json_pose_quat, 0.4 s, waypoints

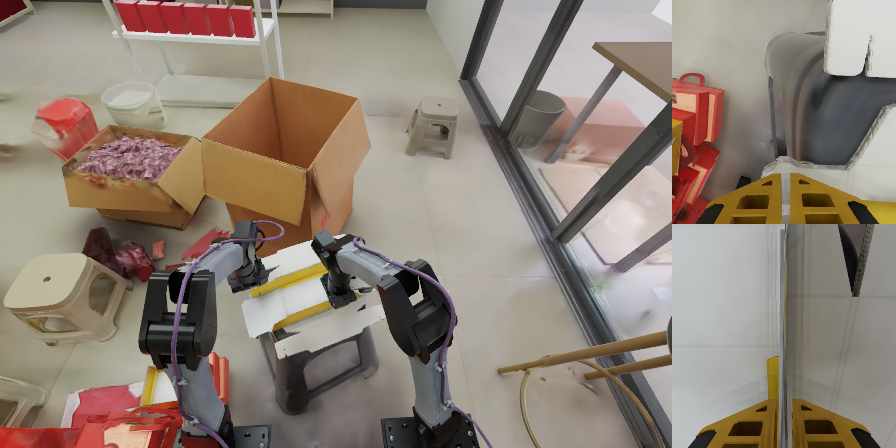R 325 -37 525, -3 4 -100, -94 -34 1, 3. L 392 213 522, 18 8 -98, 36 -93 -1, 0. Camera -65 -1 1345, 63 -4 -77, -5 -100 2
{"right": {"position": [0.325, -0.037, 0.525], "rotation": [0.006, -0.818, 0.575, 0.021], "gripper": 0.003}, "left": {"position": [0.392, 0.213, 0.522], "rotation": [0.021, -0.979, -0.180, -0.098], "gripper": 0.000}}

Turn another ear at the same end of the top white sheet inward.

{"right": {"gripper": 0.000}, "left": {"position": [0.362, 0.195, 0.540], "rotation": [0.019, -0.971, -0.203, -0.126]}}
